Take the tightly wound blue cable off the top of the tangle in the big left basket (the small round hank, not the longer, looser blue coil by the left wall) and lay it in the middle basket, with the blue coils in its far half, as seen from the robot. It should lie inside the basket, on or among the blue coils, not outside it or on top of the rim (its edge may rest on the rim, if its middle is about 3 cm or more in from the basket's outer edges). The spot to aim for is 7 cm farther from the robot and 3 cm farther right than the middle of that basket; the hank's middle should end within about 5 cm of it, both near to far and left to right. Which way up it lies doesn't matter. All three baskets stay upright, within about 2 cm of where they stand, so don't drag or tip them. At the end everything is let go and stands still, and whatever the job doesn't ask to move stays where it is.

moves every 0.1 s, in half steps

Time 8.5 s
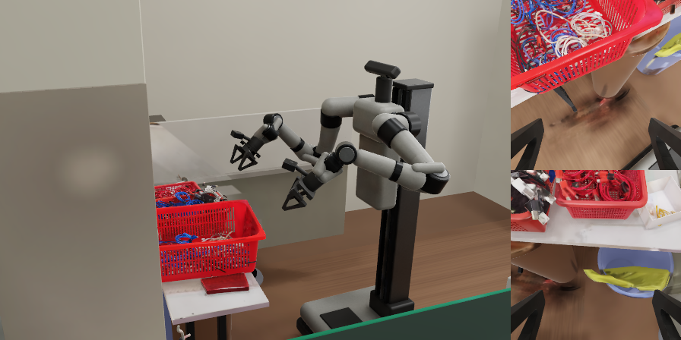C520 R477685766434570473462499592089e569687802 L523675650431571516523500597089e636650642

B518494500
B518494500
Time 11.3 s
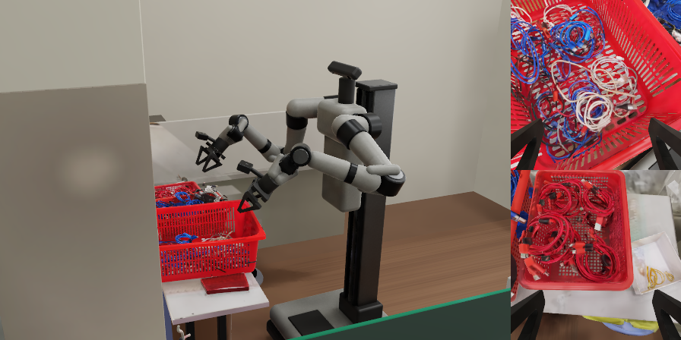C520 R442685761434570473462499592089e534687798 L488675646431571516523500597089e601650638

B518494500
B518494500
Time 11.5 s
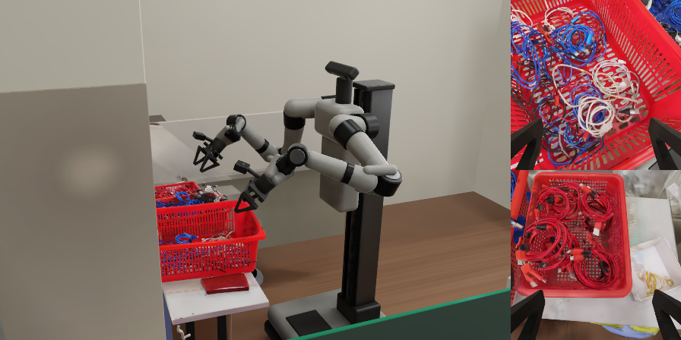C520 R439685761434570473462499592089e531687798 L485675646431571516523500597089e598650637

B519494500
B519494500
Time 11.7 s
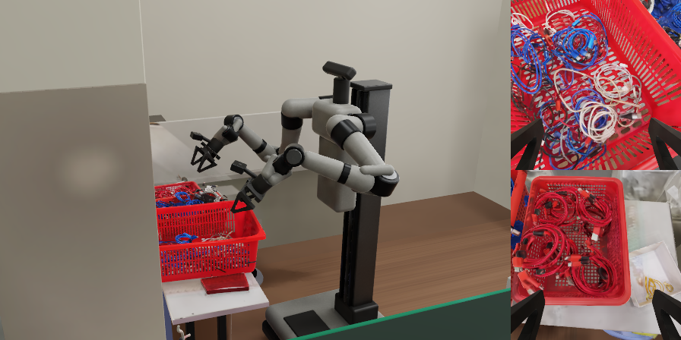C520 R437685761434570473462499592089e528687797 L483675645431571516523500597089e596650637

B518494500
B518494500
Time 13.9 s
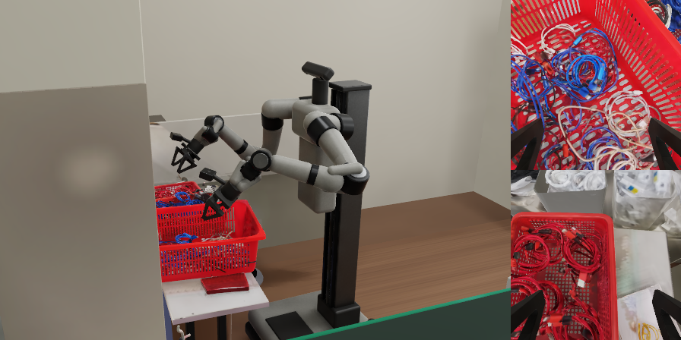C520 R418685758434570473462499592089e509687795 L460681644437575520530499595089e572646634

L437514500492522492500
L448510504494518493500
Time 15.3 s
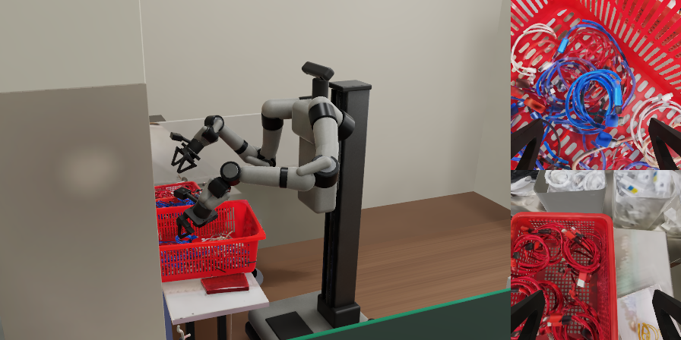C520 R418685758434570473462499592089e510687795 L445698644455584530555499584089e551642637

L493508501
L495502502
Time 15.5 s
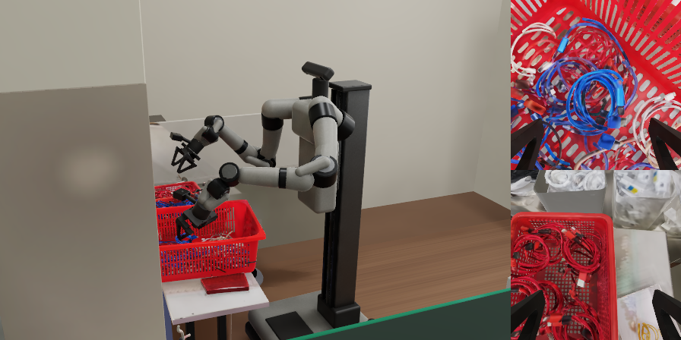C520 R418685758434570473462499592089e510687795 L444699644456585530555500583089e551642638

L496500505
hold
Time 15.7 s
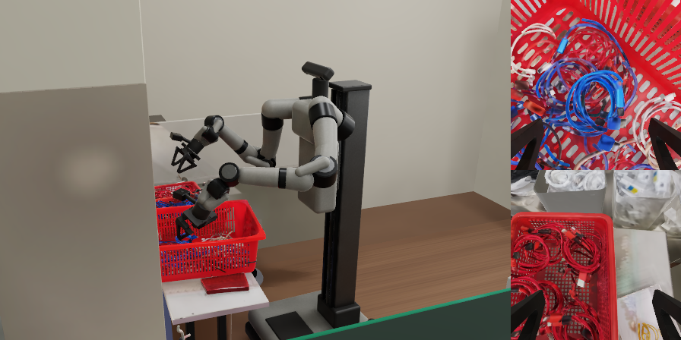C520 R418685758434570473462499592089e510687795 L444699644456585530555500583089e551643638

hold
hold
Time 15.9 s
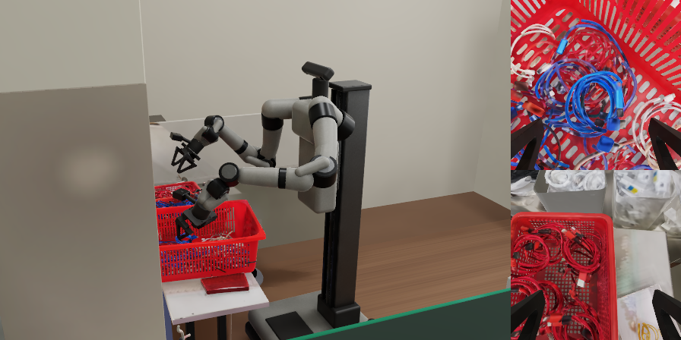C520 R418685758434570473462499592089e510687795 L444699645456585530555500583089e550643638

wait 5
L500510500500504500500
L500522500500508500500
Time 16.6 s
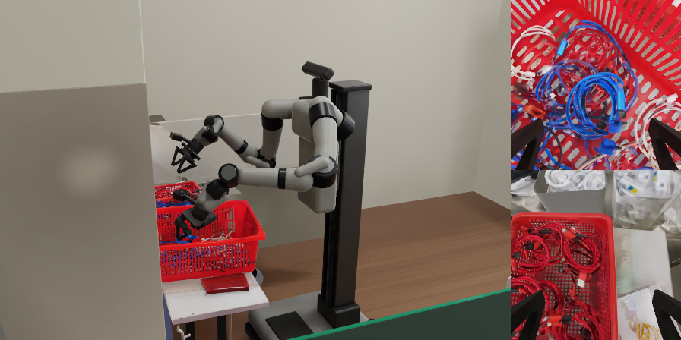C520 R418685758434570473462499592089e510687795 L443700644456584530557500582089e550643638

L502526501501506498500
L500520500501504498500
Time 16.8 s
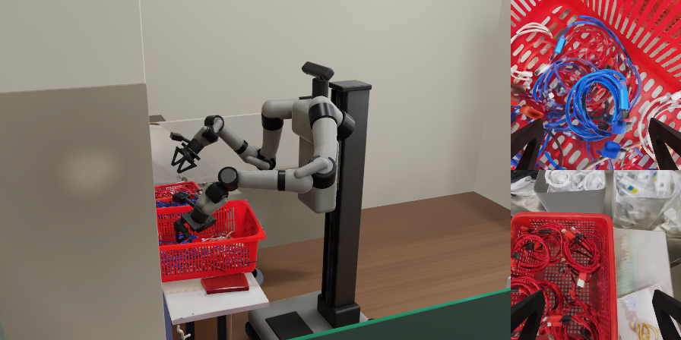C520 R418685758434570473462499592089e510687795 L443702644457585531559500581089e550643638

L501516503
L503516503
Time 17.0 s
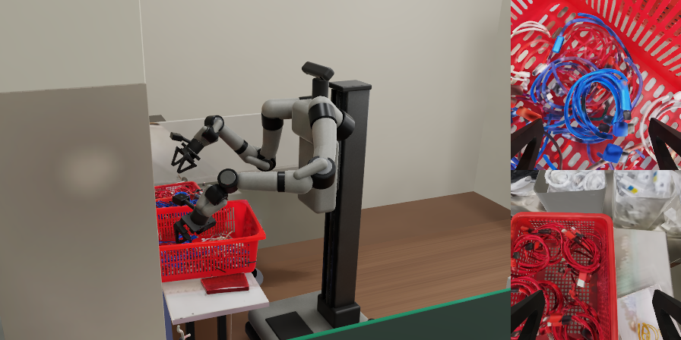C520 R418685758434570473462499592089e510687795 L443704644457585531559500580089e549644639

L503518503
L502514501
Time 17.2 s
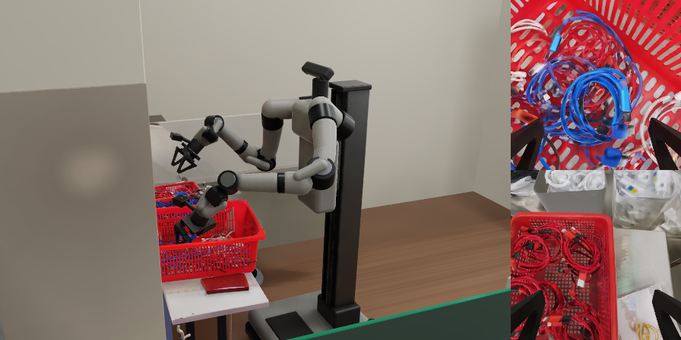C520 R418685758434570473462499592089e510687795 L443705645457585532560500580089e549645639

L502512501
L500510500
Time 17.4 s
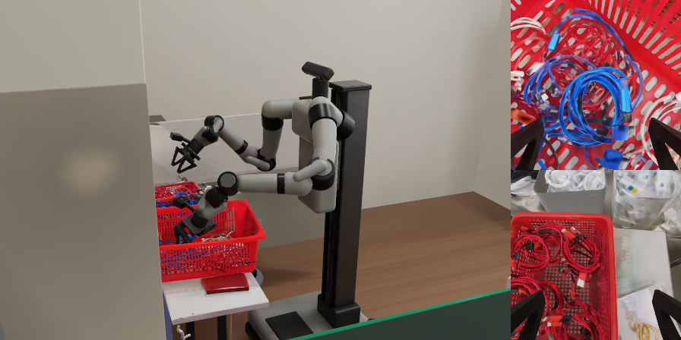C520 R418685758434570473462499592089e510687795 L443706645457585532560500580089e549645639

L502508501500500500495
L503504499500500500495
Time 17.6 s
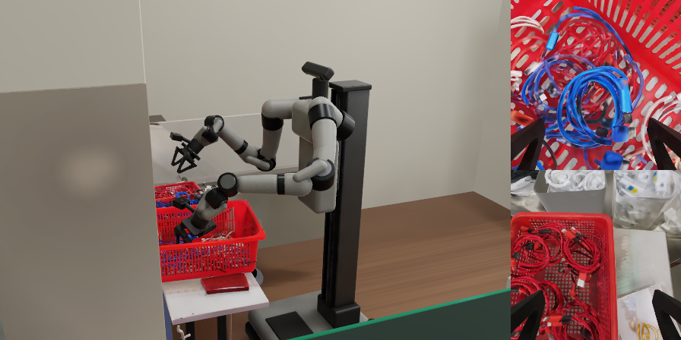C520 R418685758434570473462499592089e510687795 L443707645458585532560500580085e549645639

L501502498500500500492
L501500498500498500492
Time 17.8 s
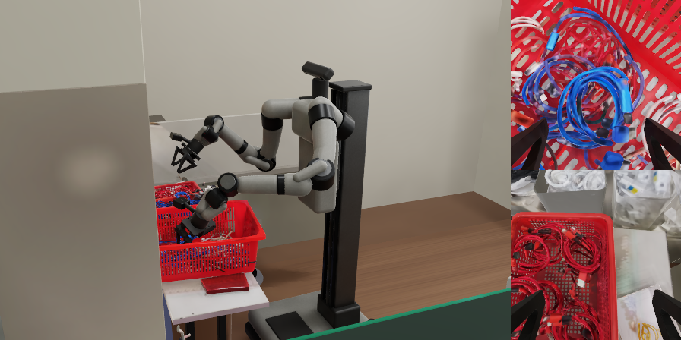C520 R418685758434570473462499592089e510687795 L443707645457585532560500580079e549645639

L501500498500498500492
L500500500500500500492
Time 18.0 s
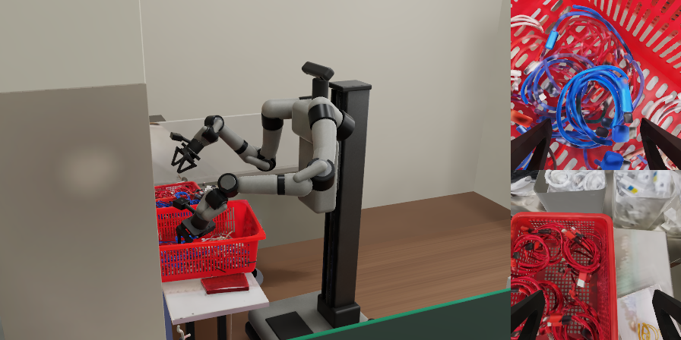C520 R418685758434570473462499592089e510687795 L444707645458585532560500580073e549646639

L501498498500500500492
L500498500500500500492
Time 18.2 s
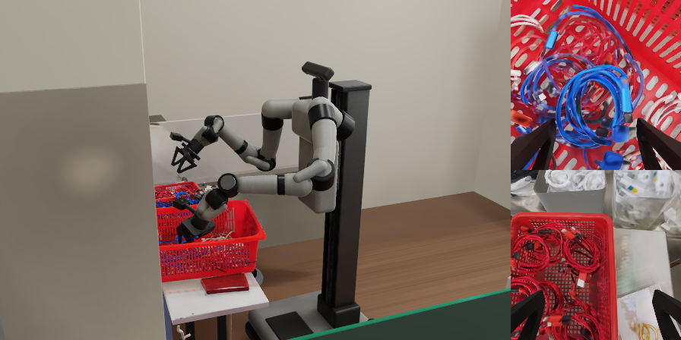C520 R418685758434570473462499592089e510687795 L444707645458585532560500580066e549646639

L500498500500500500492
L500498500500500500492
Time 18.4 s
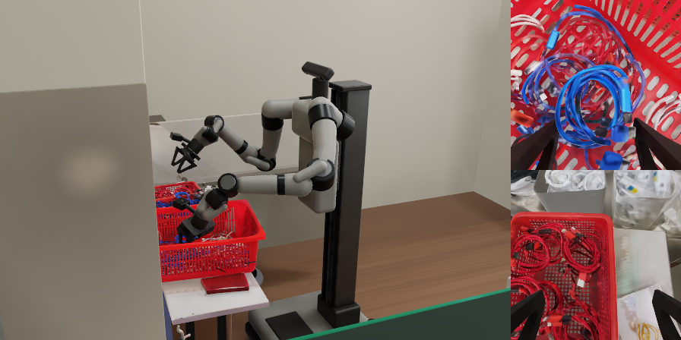C520 R418685758434570473462499592089e510687795 L443707645457585532560500580062e549646639

L500498500500500500492
L500498500500500500492
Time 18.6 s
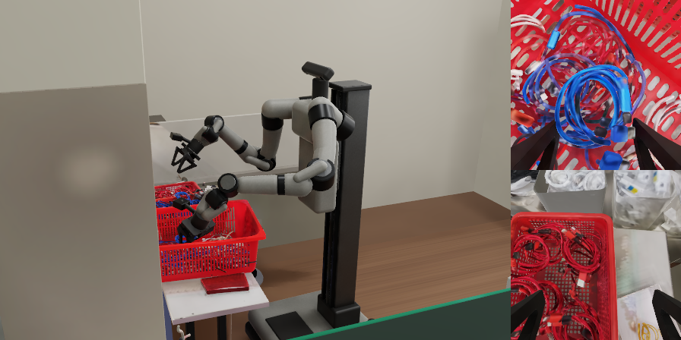C520 R418685758434570473462499592089e510687795 L443707645457585532560500580061e549646639

L500498500500500500495
L500498500500500500495
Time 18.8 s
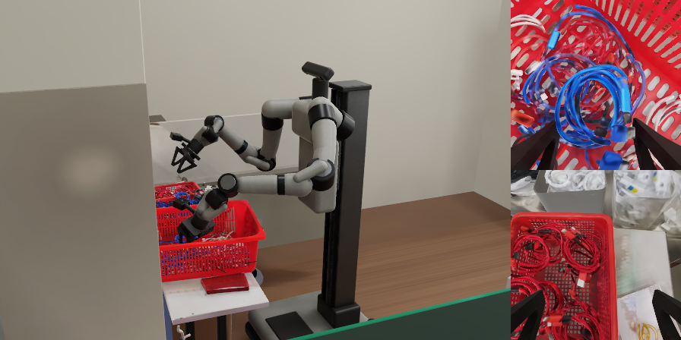C520 R418685758434570473462499592089e510687795 L443707645457585532560500580061e549646639

L500498500500500500506
hold
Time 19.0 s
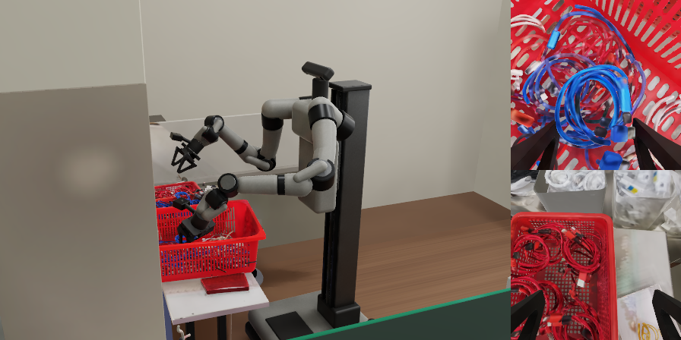C520 R418685758434570473462499592089e510687795 L443707645457585532560500580061e549646639

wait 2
L500486500
L500474500
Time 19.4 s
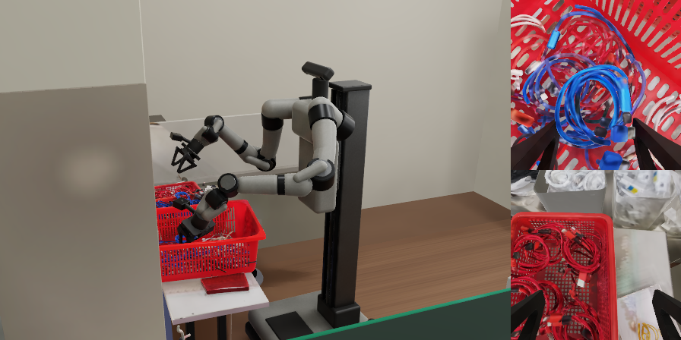C520 R418685758434570473462499592089e510687795 L443707645457585532560500580061e549646639

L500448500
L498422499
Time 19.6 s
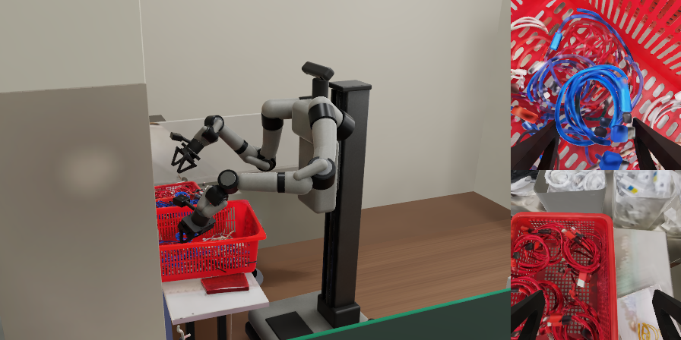C520 R418685758434570473462499592089e510687795 L444703645458585532560500580060e549643638

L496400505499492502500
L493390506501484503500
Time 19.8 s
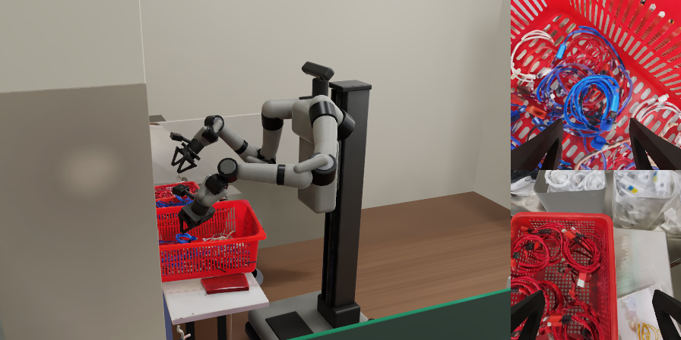C520 R418685758434570473462499592089e510687795 L444693646457585531557499582056e549640637

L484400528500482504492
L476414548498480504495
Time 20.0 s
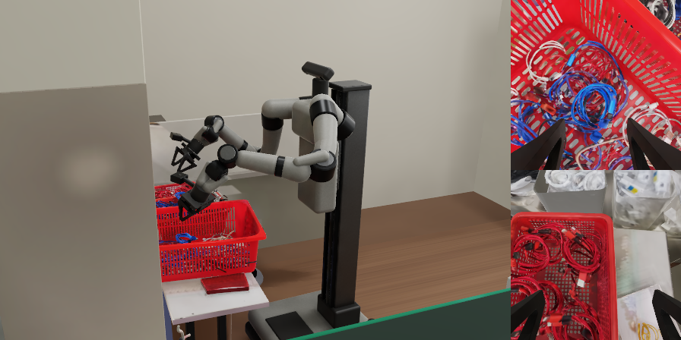C520 R418685758434570473462499592089e510687795 L443686647455585527552500586052e549638637

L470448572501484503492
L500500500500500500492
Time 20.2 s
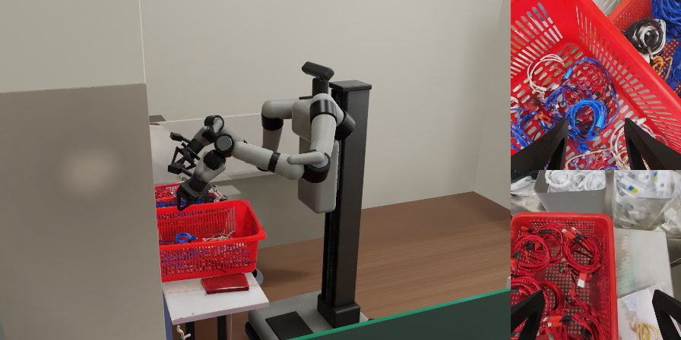C520 R418685758434570473462499592089e510687795 L439679654452584525548501588045e545639639

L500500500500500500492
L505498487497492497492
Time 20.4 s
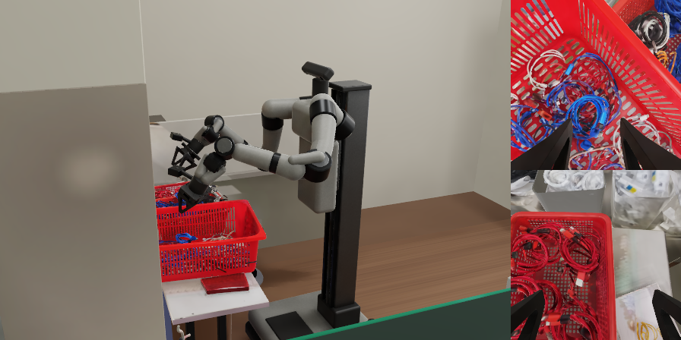C520 R418685759434570473462499592089e510687795 L441681651453585523545501589038e545638639

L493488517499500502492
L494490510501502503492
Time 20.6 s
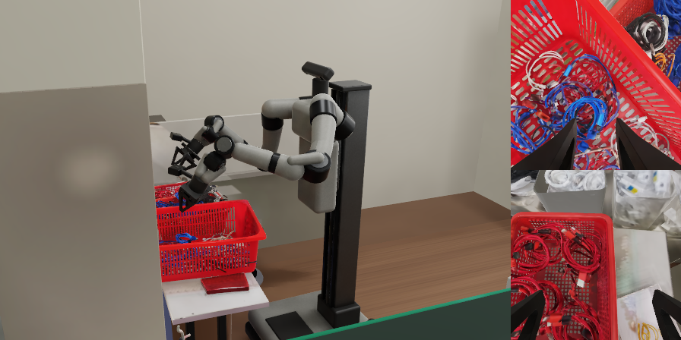C520 R418685758434570473462499592089e510687795 L440681653453585523545501589031e545639639

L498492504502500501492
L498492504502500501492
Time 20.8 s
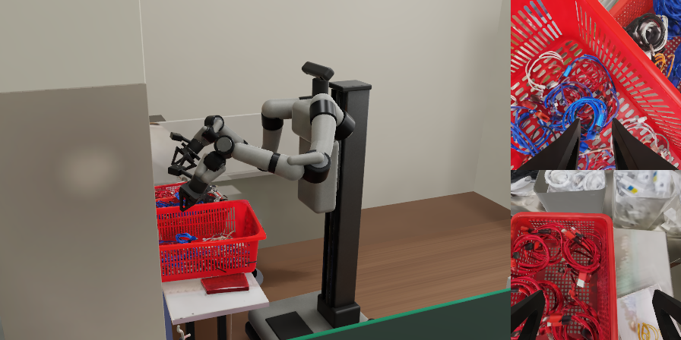C520 R418685758434570473462499592089e510687795 L440681653453585523545501589025e545639639

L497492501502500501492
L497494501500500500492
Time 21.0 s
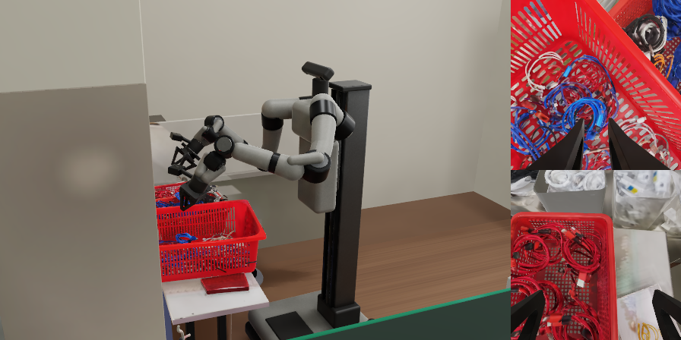C520 R418685758434570473462499592089e510687795 L440681653453585523545501589018e545639639

L499492502500500500492
L499496502500500500493
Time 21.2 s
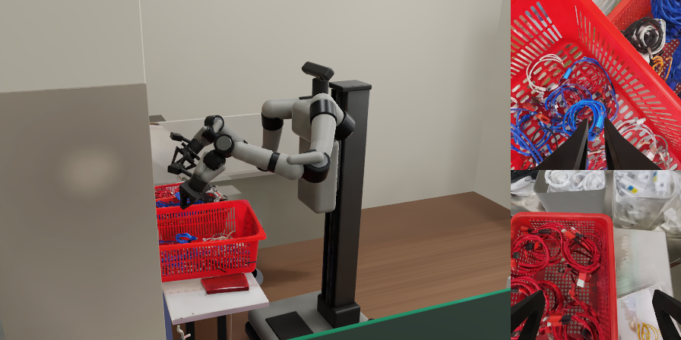C520 R418685758434570473462499592089e510687795 L440680653453585523546501589012e545639639

L500500500500500500495
L500500500500500500495
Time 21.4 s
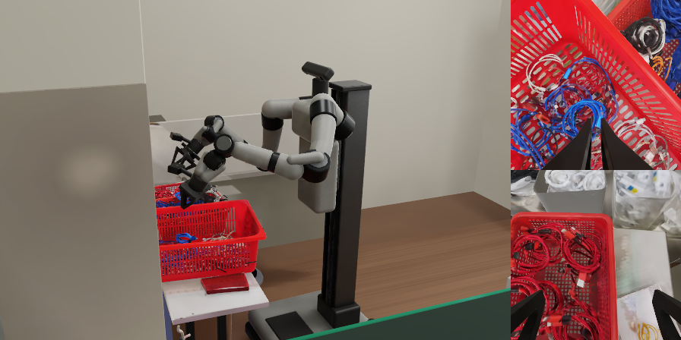C520 R418685758434570473462499592089e510687795 L440680653453585523546501589005e545639639

L500498500500500500495
L500498500
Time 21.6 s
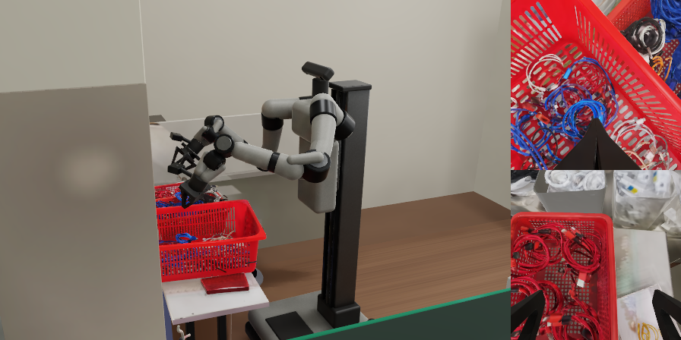C520 R418685758434570473462499592089e510687795 L440680653453585523546501589000e545639639

hold
hold
L507514488497510503540
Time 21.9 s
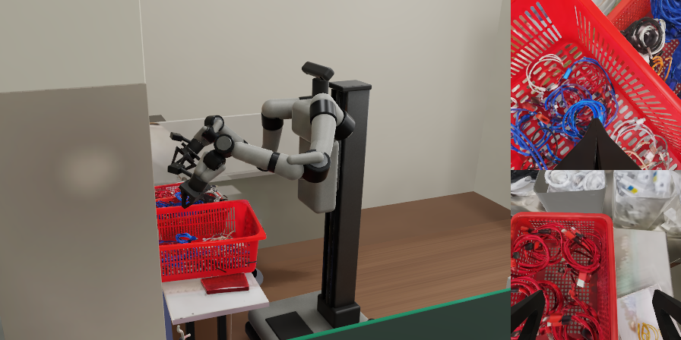C520 R418685758434570473462499592089e510687795 L439680654452584524547501588005e545639639

L514532476492520508540
L523554466487522505540
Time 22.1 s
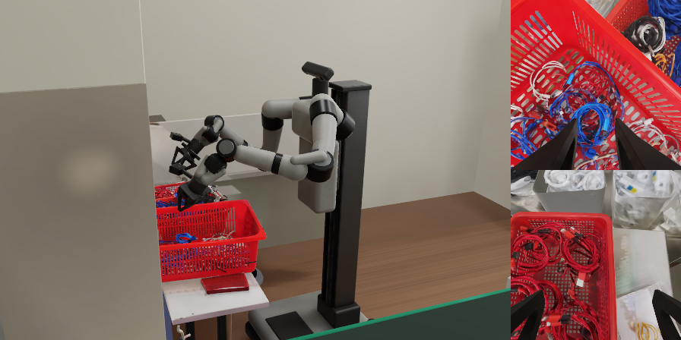C520 R418685759434570473462499592089e510687795 L440682651450583525553506584038e548638638

L522560472488522504540
L518548484492520503538
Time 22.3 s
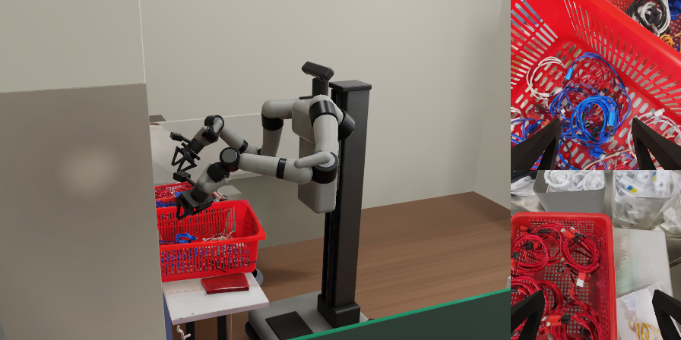C520 R418685759434570473462499592089e510687795 L441688650450582527560511579067e551639637

L512528486496510500523
L510526487496508500507
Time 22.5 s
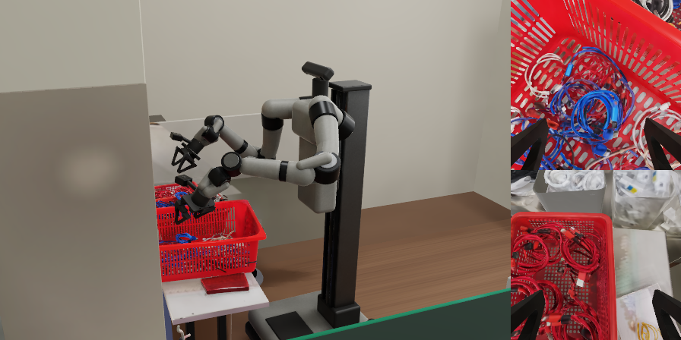C520 R418685759434570473462499592089e510687795 L442690649450582527562512577082e552639636

L505526493495510502500
L509530493494510500500
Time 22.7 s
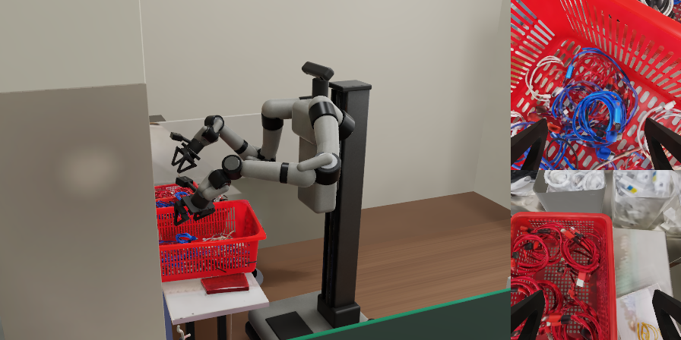C520 R418685759434570473462499592089e510687795 L441691649449582527564514575082e553640636

L511528494496508498500
L507520494496508500500
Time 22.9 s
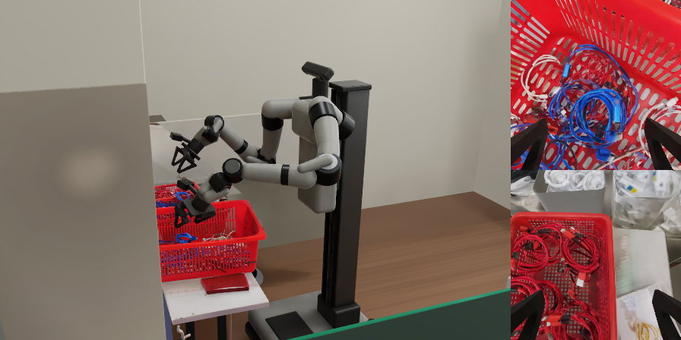C520 R418685759434570473462499592089e510687795 L442694648450582528567516573082e553640636

L507520494496506500500
L509522495496506498500
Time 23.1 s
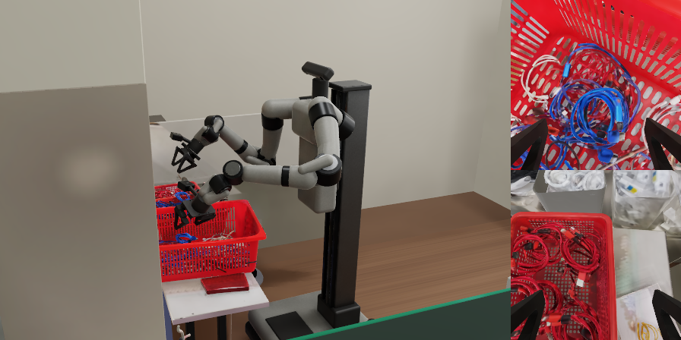C520 R418685759434570473462499592089e510687795 L442695648450582528568518571082e553641636

L509522495496508498500
L509516495
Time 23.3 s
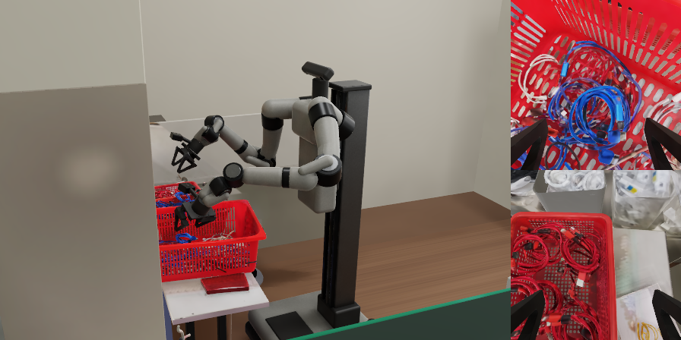C520 R418685759434570473462499592089e510687795 L442696648450582528569518570082e554641637

L508510497
L506506496
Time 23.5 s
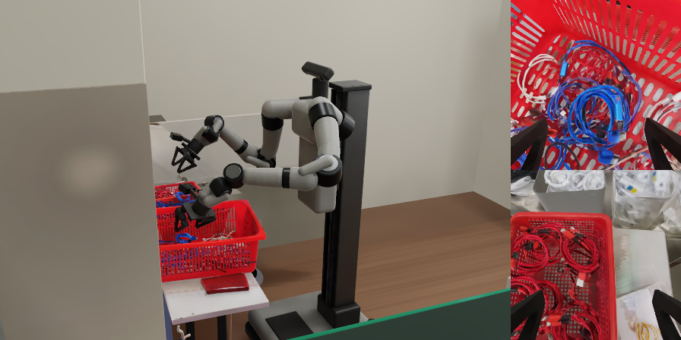C520 R418685759434570473462499592089e510687795 L442697648450582529570518569082e554641637

L506506496
L506506496
